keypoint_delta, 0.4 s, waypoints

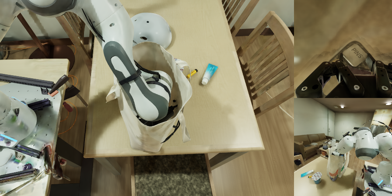R 22 856 230, 27 86 -43, -76 -8 -64, 53. Camera 876, 0 89 45, 100 0 0

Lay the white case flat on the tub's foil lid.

R504466514463503483516515543
